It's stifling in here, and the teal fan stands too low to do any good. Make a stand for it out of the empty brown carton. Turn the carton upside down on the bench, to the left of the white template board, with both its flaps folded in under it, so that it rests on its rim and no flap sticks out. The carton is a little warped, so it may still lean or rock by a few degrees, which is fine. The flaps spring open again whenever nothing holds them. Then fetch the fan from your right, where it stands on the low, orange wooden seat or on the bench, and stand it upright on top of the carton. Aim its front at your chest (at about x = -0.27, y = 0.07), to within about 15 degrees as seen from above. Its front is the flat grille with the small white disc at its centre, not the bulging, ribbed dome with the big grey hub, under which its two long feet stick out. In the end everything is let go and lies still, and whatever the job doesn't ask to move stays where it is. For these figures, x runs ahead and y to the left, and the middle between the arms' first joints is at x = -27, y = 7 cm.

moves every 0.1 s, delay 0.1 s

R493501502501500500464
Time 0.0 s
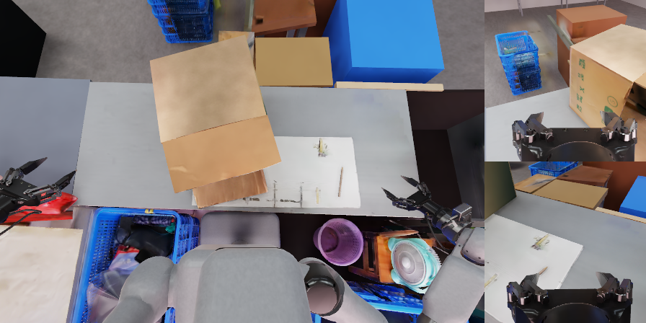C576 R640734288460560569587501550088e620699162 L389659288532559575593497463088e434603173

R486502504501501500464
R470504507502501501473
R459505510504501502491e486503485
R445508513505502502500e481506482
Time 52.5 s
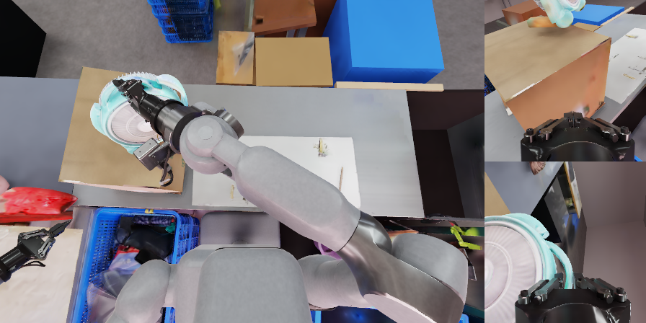C576 R430627324424532556480406527014e565596234 L377697253550557565572515432000e406644143

R449489492501490502490
R456490491501491501490
R470494496501494502490e488510525
R481499500501496502490e497512526
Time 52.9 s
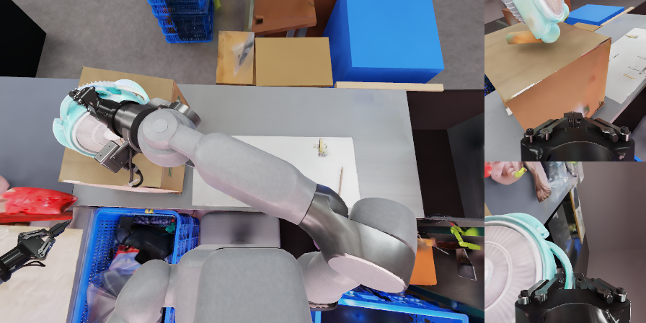C576 R408627317416532544476406523014e554599246 L377697253550557565572515432000e406644143

R493503503
R500500503
R504495503
R504494503e507503506
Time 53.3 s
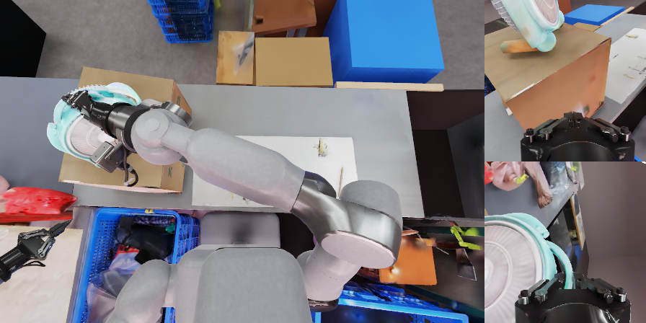C576 R404631317415532542476406523014e552602252 L377697253550557565572515432000e406644143

R505491504e507503505
R505490503
R504490503
R504491503
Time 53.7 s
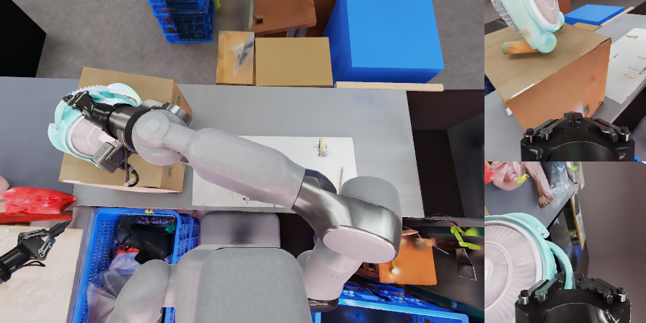C576 R404631317415532542476406523014e553603254 L377697253550557565572515432000e406644143

R503492502
R502494501
R501496501
R501498501
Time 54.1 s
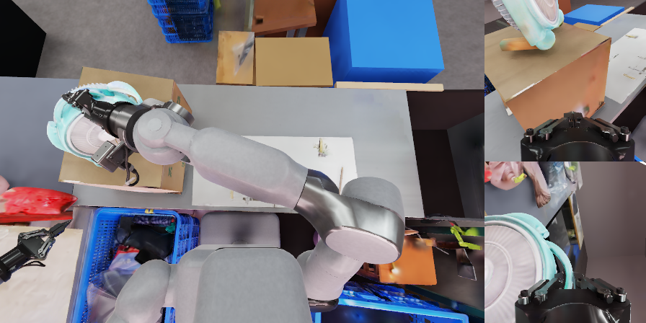C576 R405629317415531542477405523014e554602253 L377697253550557565572515432000e406644143

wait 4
R500503500
R500505501
R500509501
R501512501e506509514
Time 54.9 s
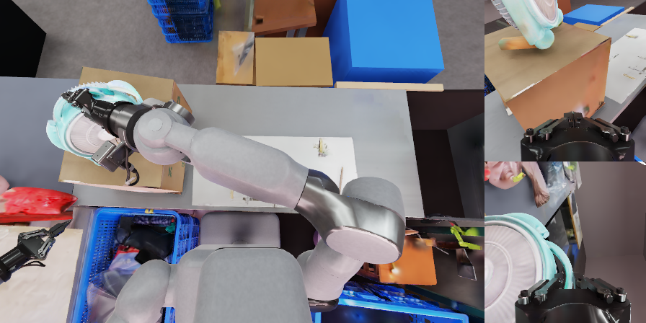C576 R405629318415530543477405522014e554603254 L377697253550557565572515432000e406644143

R501514501e507510517
R500513499
R498512496
R499510498
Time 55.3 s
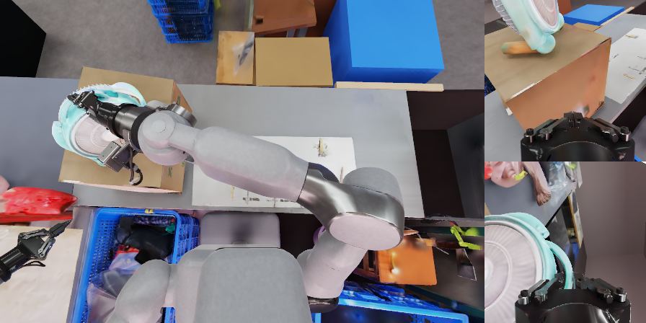C576 R405633318415530543477405522014e556605258 L377697253550557565572515432000e406644143

R500508499e504508511
R500508499e505509513
R499508498
R499508497
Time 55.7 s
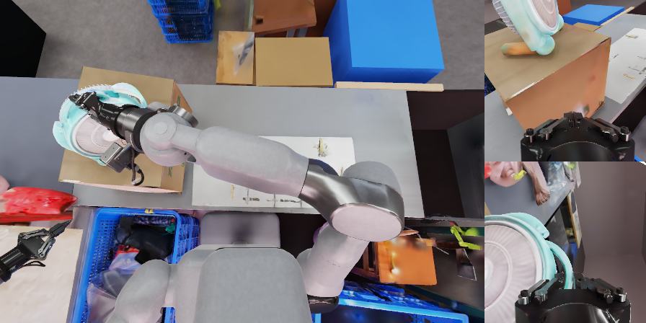C576 R406634319415529543478405522014e557607261 L377697253550557565572515432000e406644143

R499508497
R499508498
R499508498
R499507498
R500506499
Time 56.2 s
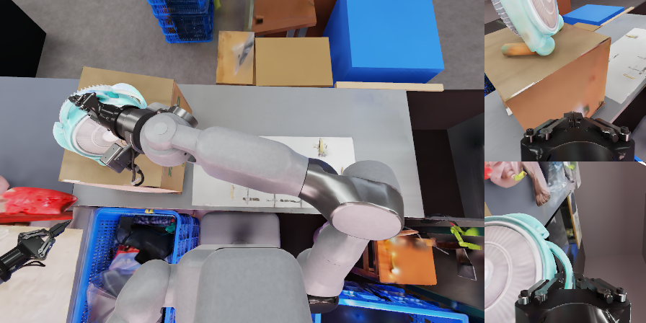C576 R405634318415529543478405522014e557608261 L377697253550557565572515432000e406644143

R500506499
R500505500
R500505500
R500504500
R500504500
R500504500
R500504500
R500503500499500500514
R500502500499500500512
R500501500500500500510
R500497499
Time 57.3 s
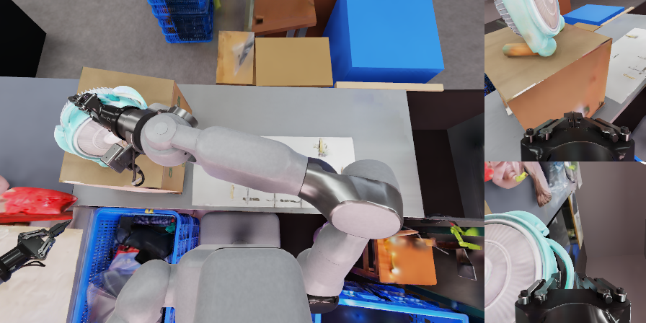C576 R405635318415530542478405523023e557608262 L377697253550557565572515432000e406644143

R500498499
hold
R500498499
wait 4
R502498499
R504498498
R508497495
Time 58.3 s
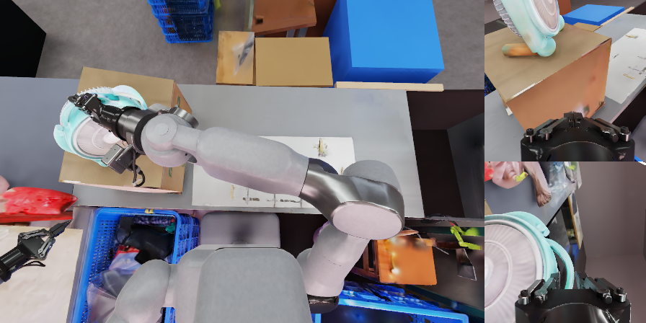C576 R406635318415530543478405522024e558608261 L377697253550557565572515432000e406644143

R511496493
R516494491e519504501
R518494489e522505501
R522493486
